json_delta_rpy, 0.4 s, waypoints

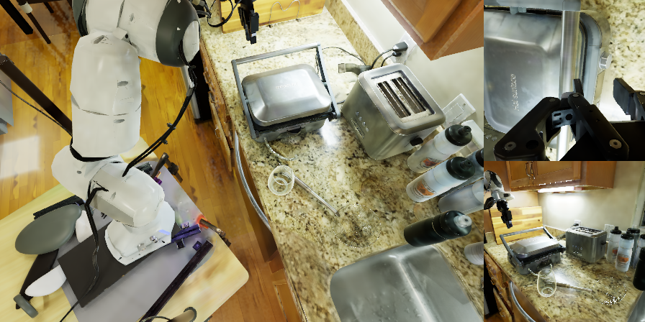R 605 233 231, -11 -37 -92, 31 87 -38, 34. Camera 90 -339 871, 27 33 -90, 77 -64 0

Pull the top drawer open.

{"arm": {"position": {"x": -72.0, "y": 113.4, "z": -18.9}, "rotation": {"roll": -6.1, "pitch": 2.6, "yaw": 30.9}}}
